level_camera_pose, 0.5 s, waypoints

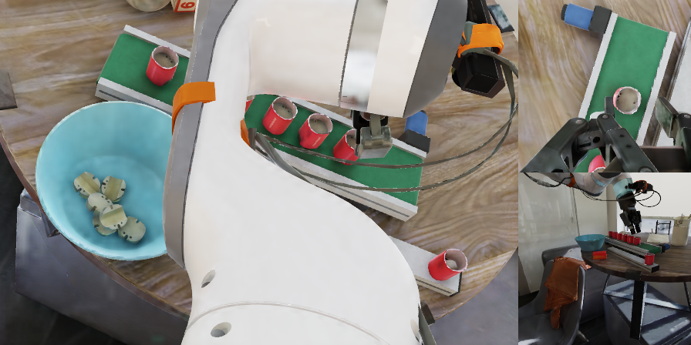R 318 604 390, 37 93 1, 4 -1 -100, 47. Camera 711, 28 85 45, 95 -31 0
R580651348537593501504499400047

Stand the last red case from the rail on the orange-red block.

R609651320501600499473499404054
